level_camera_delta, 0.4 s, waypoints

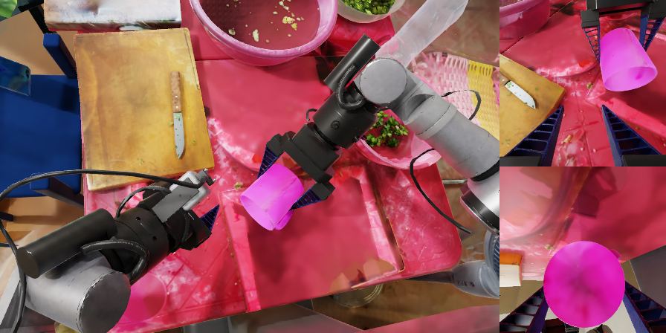R 171 626 134, -41 77 -48, 70 -7 -71, 87. L 28 598 114, 59 61 53, 67 0 -74, 57. Camera 705, 18 95 27, 98 -18 0

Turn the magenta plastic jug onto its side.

R500506500488511495473 L512508497499505501499
